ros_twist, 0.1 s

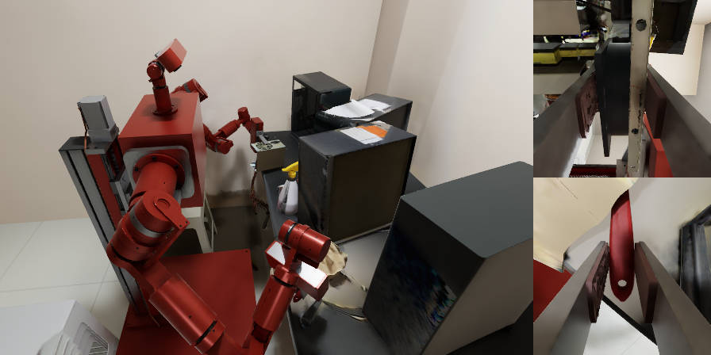R 338 -316 44, 19 16 -97, 64 -77 0, 18. L 335 417 120, 23 -97 2, 4 3 100, 26. Camera 176 -795 776, 11 82 -56, 99 -13 0

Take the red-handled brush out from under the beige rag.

right_twist: {linear: {x: -0.034, y: -0.023, z: 0.007}, angular: {x: 0.02, y: 0.11, z: 0.09}}
right_gripper: {position: 0.000}
left_twist: {linear: {x: 0.058, y: -0.006, z: 0.008}, angular: {x: 0.00, y: 0.03, z: 0.01}}
left_gripper: {position: 0.000}
